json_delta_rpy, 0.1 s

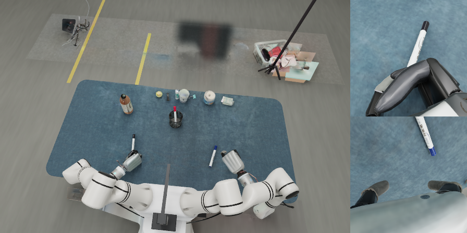R 276 -328 128, 48 -9 -87, 65 71 29, 64, tips 3 86 133, -6 143 144, -16 85 90, -29 92 71, -48 91 67. L 272 249 17, 63 30 -71, 45 -89 2, 15, tips -3 101 111, 15 122 138, 21 84 89, 45 91 98, 52 87 60. Camera -99 -32 1259, 47 3 -88, 10 -100 2

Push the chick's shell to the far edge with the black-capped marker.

{"right": {"grip": 0.66}, "left": {"position": {"x": -2.0, "y": 1.4, "z": -2.2}, "rotation": {"roll": 0.6, "pitch": -0.4, "yaw": -0.6}, "grip": 0.00}}
